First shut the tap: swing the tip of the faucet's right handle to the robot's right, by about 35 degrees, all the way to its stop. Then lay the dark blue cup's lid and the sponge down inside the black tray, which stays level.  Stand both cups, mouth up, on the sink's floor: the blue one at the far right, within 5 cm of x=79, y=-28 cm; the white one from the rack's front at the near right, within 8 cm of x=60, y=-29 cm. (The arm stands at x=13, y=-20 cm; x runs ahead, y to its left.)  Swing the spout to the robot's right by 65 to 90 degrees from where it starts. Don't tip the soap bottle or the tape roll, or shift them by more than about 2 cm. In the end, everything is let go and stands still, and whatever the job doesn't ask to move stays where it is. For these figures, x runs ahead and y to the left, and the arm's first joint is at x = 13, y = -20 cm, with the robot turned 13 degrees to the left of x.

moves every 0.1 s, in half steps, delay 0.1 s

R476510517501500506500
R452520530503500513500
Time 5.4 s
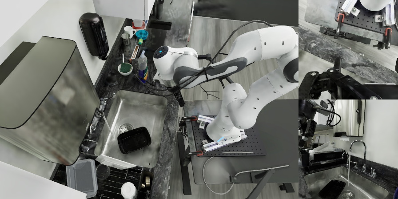C556 R542702381534594495524486404088e634612371

R446522534503500513500
R435528548504502517500
R426530556506504518500
R415532562506506521500
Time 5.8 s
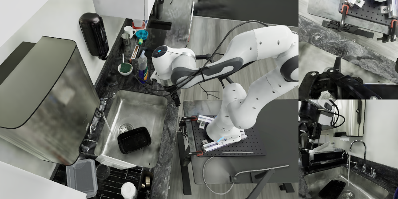C556 R534706384527596495523489403088e631611371

R435522550506504515500
R434522552506506515500
R427522554507506516500
R416526561509508520500
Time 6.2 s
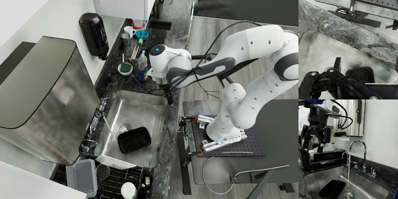C556 R525710390519598496520492402088e625610371

R435520550507506516500
R433520554507508516500
R426518556508508519500
R415520562508510525500
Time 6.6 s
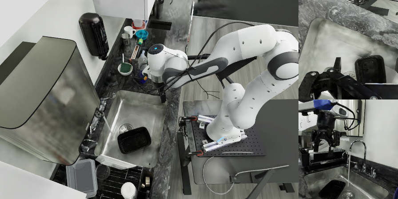C556 R516714396510600498517496401088e620609372

R433514551506508518500
R431508549506510518500
R423500550505510519500
R409496557505512522500
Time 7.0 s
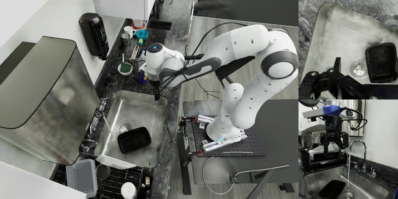C556 R506716403500600501513501401088e615609372

R429496545503510518500
R426498546502512517500
R419500548500512518500
R407498553501512521500
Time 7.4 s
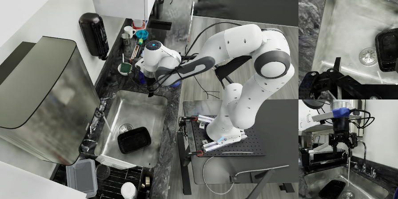C556 R497715408491600502508503400088e610609373

R428498544502510517500
R424500546503508515500
R418500549502508517500
R406498558502510520500
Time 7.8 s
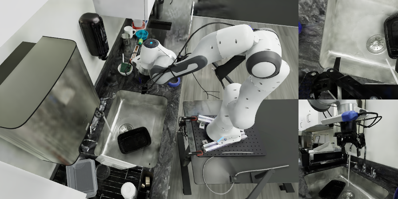C556 R487715414483599504503504400088e603610373

R427498548500506516500
R425500550501506511500
R424500549501506508500
R421498549501506508500
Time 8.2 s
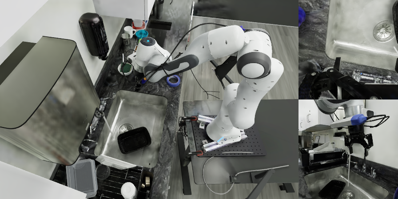C556 R477715419478597505498504400088e596611374

R425498547499504507500
R441500540501502506500
R451500535501502506500
R457500530
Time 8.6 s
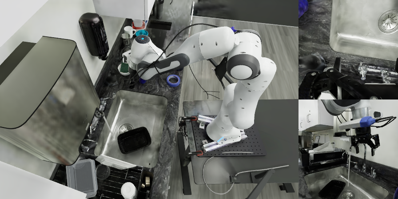C556 R470716424476597505495504400088e589613375

R460498527500502503500
R464496525
R465496523
R469498521
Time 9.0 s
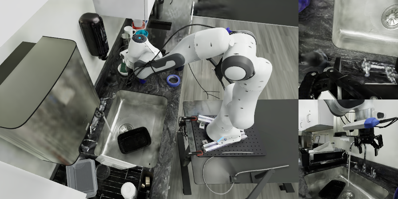C556 R466716426475597506494504400088e585615375

R474498520499502502500
R475498518
R482498516
R485496511
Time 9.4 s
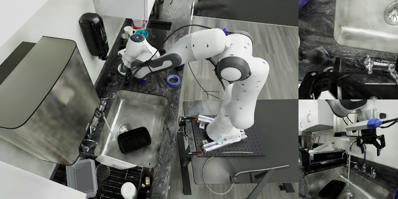C556 R463716428475596506493505400088e582616376

R491496508
R492496506
R495496506
R495498506
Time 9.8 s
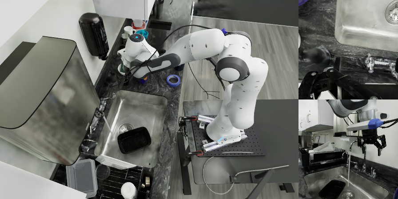C556 R462716429474596506492505400088e581616376

R496498505
R497500503
hold
hold
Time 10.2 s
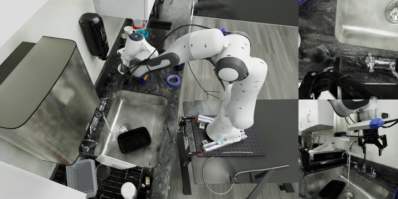C556 R462715429474597506493504400088e581616376

hold
hold
hold
R480514486500496500460
R459532471501490498460
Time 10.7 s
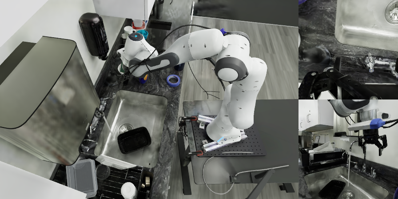C556 R461716429475597505493504400085e580617376

R454536470503490500460
R440546463504488498460
R431550461506486499460
R422552459506486502460
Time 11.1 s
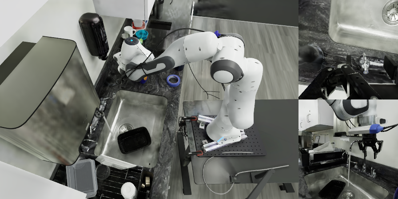C556 R456721424477597504500504400047e574620376

R433542468505488504460
R430542469506488505462
R427544469506488505471
R418546464509486505481
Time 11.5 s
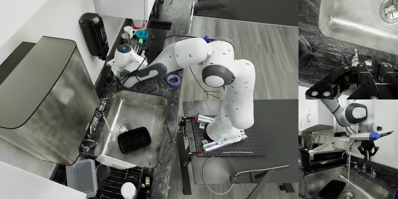C556 R448728418477597504506505400009e567624375

R433536471506488505490
R439542476506490505500
R446548481506492505500
R458566489505494507500
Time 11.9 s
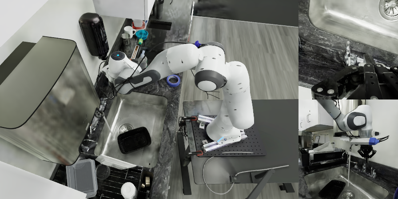C556 R440736413477597504512507401000e560630374

R468582495503496505500
R477572499503498505500
R482568509503500505500
R486560514502500507500
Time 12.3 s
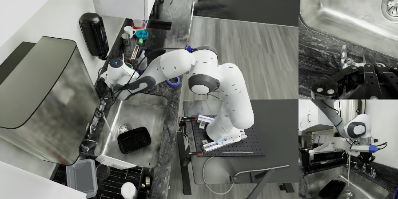C556 R438747413478597504514507401000e555634375

R489542530502500507500
R493526543502500507500
R491510555502500507500
R487498557502500507500
